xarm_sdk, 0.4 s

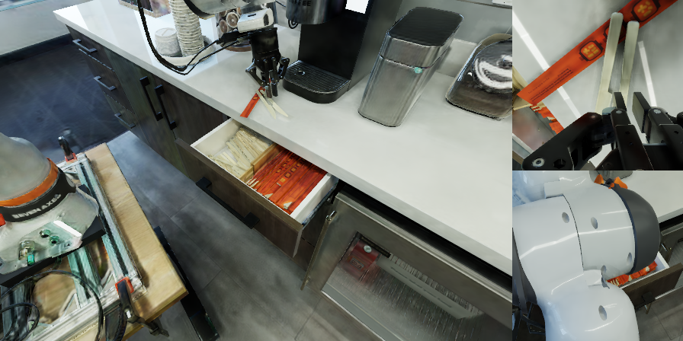R 612 -31 36, -5 -33 -94, 99 -15 0, 14. Camera 190 -531 451, 38 53 -76, 80 -60 -2
arm.set_servo_cartesian([612.5, -30.9, 36.0, 179.9, 19.4, 81.2])
arm.set_gripper_position(140)

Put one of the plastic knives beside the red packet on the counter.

arm.set_servo_cartesian([613.8, -31.4, 34.9, 179.9, 19.8, 81.0])
arm.set_gripper_position(148)
